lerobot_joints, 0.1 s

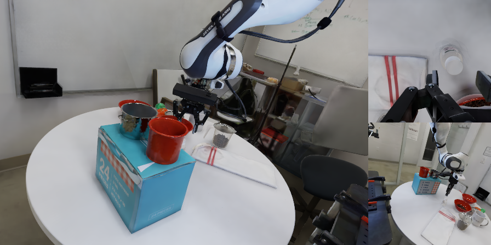R joints 7 55 -15 -90 19 142 44, 685 -73 120, 0 0 -100, 87 50 0, 53. Camera 247 500 464, 57 -72 -41, -69 -68 23
{"j1.pos": 7.3, "j2.pos": 54.7, "j3.pos": -15.3, "j4.pos": -89.5, "j5.pos": 19.0, "j6.pos": 141.9, "j7.pos": 43.8, "grip.pos": 61}

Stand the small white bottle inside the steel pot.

{"j1.pos": 7.2, "j2.pos": 55.0, "j3.pos": -15.3, "j4.pos": -89.0, "j5.pos": 18.8, "j6.pos": 141.4, "j7.pos": 43.9, "grip.pos": 62}
